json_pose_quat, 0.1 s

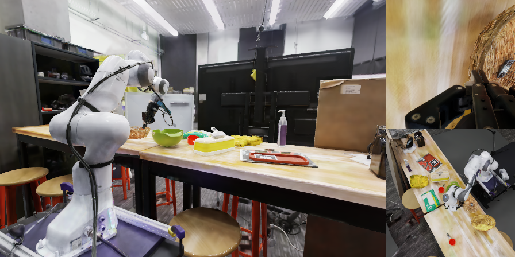R 560 266 91, -46 14 -87, -89 -6 46, 3. Camera -387 -553 239, 89 44 -13, 44 -90 1
{"arm": {"position": [0.560, 0.266, 0.091], "rotation": [0.115, 0.691, -0.678, -0.223], "gripper": 0.003}}

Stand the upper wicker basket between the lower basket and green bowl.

{"arm": {"position": [0.556, 0.272, 0.059], "rotation": [0.100, 0.685, -0.683, -0.232], "gripper": 0.000}}
